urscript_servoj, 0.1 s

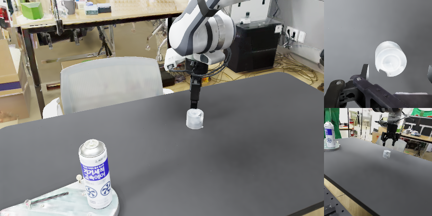R joints 0 37 2 -104 -1 141 116, 652 24 91, 0 1 -100, 91 -42 0, 88. Camera -148 406 605, 81 -27 -52, -32 -95 0
servoj([-0.0007, 0.6484, 0.0364, -1.8101, -0.0184, 2.4566, 2.0327])
rq_move(0)

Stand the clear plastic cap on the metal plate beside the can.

servoj([-0.0034, 0.6864, 0.0318, -1.8261, -0.0252, 2.5050, 2.0309])
rq_move(1)
